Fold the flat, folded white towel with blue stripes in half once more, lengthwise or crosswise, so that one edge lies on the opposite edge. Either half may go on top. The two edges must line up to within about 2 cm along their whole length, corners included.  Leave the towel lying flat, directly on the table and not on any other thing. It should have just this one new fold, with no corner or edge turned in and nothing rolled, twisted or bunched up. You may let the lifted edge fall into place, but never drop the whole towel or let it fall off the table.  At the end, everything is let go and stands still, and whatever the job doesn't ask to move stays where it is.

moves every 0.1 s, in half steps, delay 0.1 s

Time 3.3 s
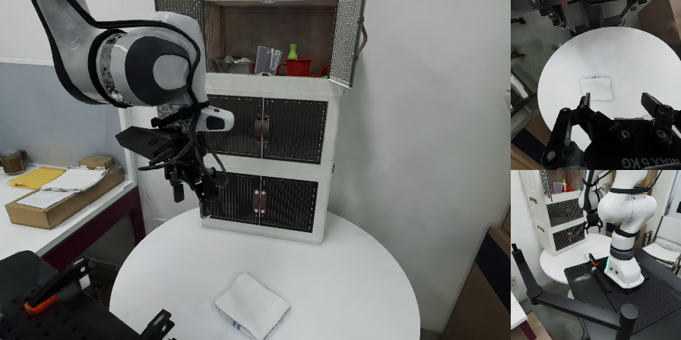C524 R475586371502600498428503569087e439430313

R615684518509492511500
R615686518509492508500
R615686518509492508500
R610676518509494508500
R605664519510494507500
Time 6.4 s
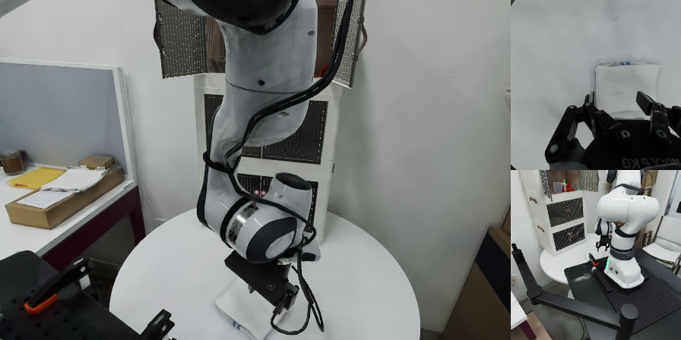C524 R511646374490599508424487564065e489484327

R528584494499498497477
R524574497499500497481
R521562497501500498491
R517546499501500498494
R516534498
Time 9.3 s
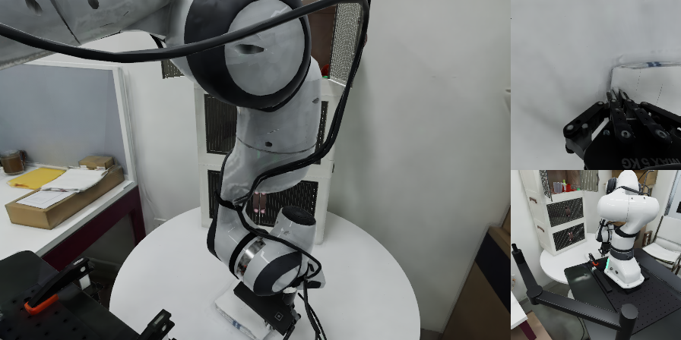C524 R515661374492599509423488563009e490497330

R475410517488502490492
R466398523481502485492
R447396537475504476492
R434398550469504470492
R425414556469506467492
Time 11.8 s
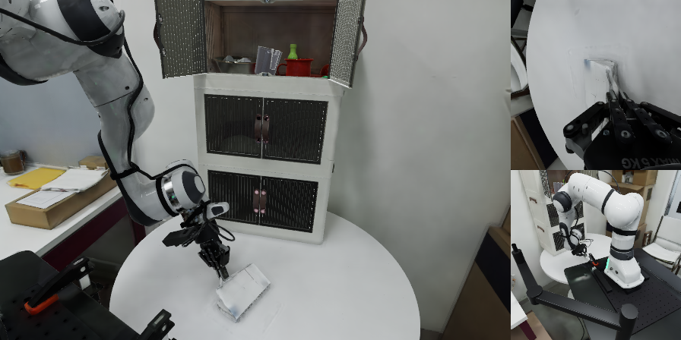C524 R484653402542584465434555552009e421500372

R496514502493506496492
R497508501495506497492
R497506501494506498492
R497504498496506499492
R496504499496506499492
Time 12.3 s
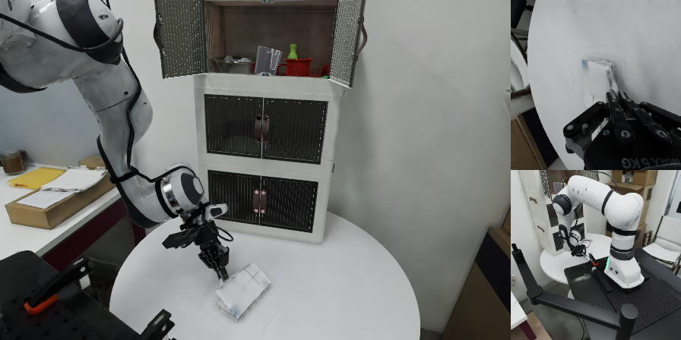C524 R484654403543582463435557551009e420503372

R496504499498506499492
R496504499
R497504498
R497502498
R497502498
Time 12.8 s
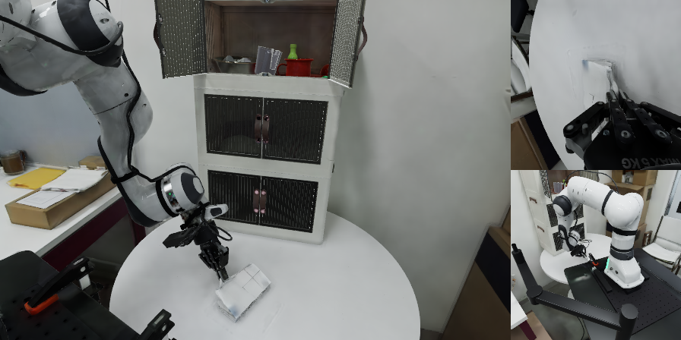C524 R484655403542582461437557552009e420504373

hold
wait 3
R497500501499500502514
R494500501499500502512
R491498506499500502517
R488494511500500500508
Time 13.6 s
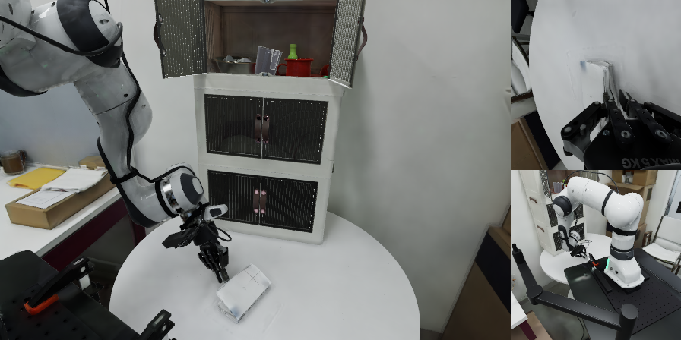C524 R483655402542582461437557552020e420504373

R485478519504500505510
R487460523508500510505
R493434524513500516526
R496412524520500525522
R500398519522498532540
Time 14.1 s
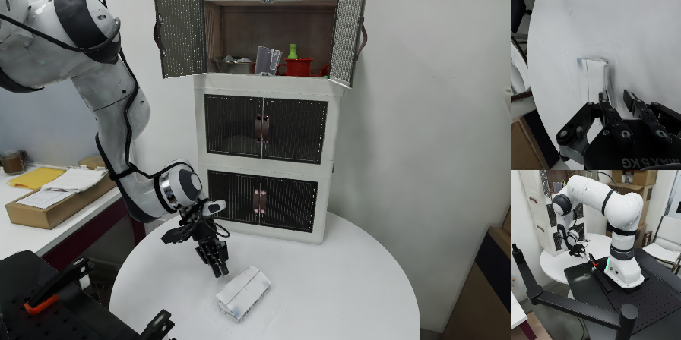C524 R482651407541584465436554555043e421499372

R501390510525498535534
R499400504522498532535
R493412500518496527525
R486438496513494520516
R480460494507494514507
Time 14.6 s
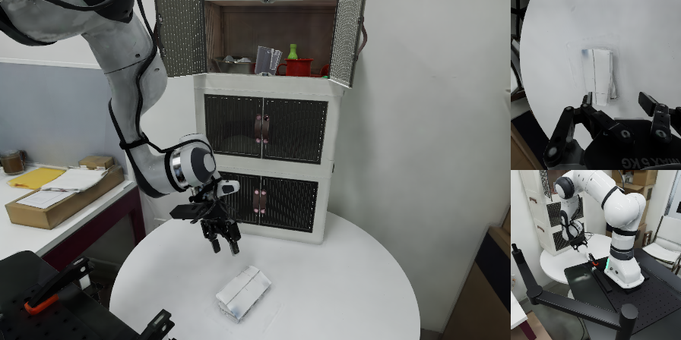C524 R486637410529592474431539561088e429484369

R480476494505494511500
R483484496504494508500
R489486498504494508500
R493486500506494506500
R496484499506496506500
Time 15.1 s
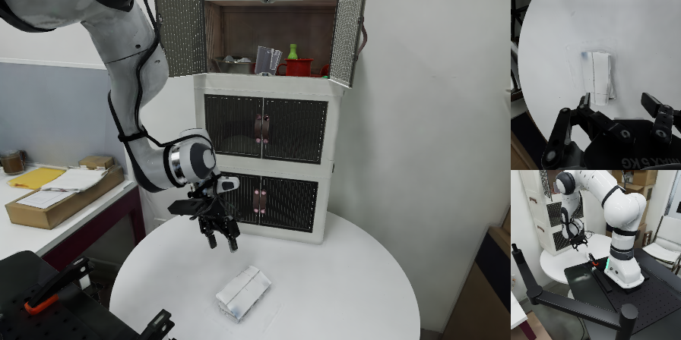C524 R483636409527593475429537561087e431480368

R497486498504496505500
R498490499
R498496499
hold
R499504502
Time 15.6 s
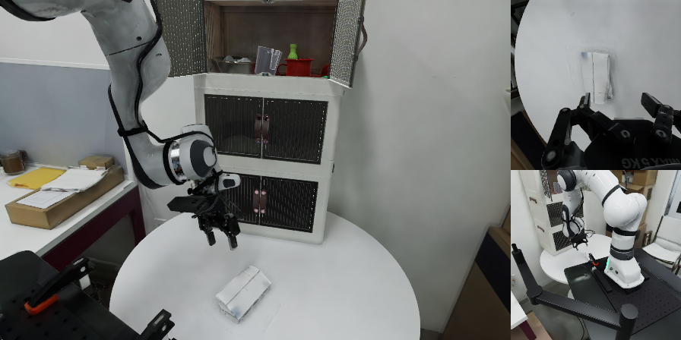C524 R483633409525594477427533560087e432477367

R501506503
R503506502
R503504502
R503504502
R503504502
R503504502
R503504502
R503504502
R503504502
R505504503
R505502503
R504502505
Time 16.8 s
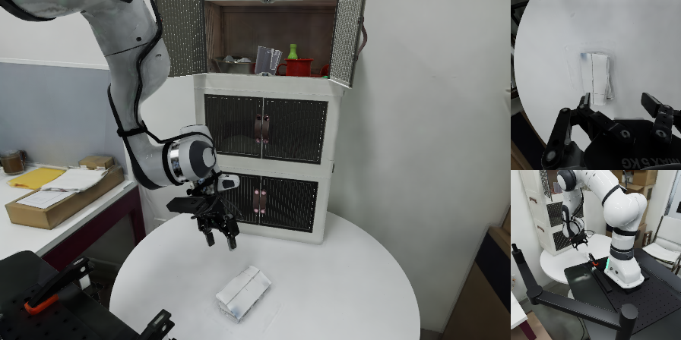C524 R482634409524594477427533560087e432478367

R505500503
R503500502
hold
hold
hold
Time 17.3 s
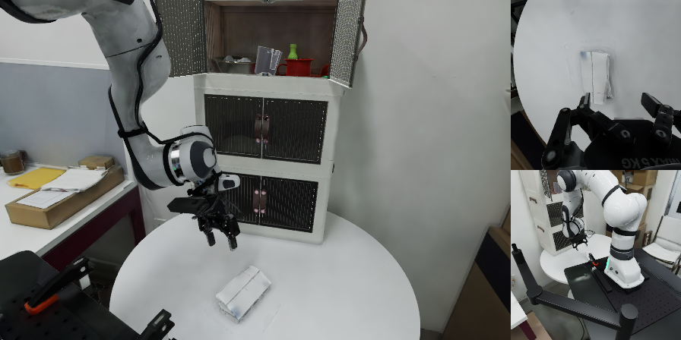C524 R483634409525594477427534560087e432478367

done
